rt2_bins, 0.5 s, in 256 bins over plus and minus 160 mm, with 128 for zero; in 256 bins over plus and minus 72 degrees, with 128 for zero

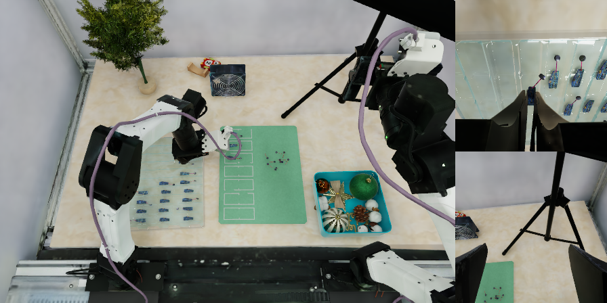R 315 -265 424, 99 -7 -11, -8 -100 -4, 86. L 330 165 41, -3 -16 -99, -100 -5 4, 9. Camera -155 16 959, 49 2 -87, 0 -100 -2

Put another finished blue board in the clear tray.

0 128 128 128 128 128 128 0 128 128 124 128 128 128 245
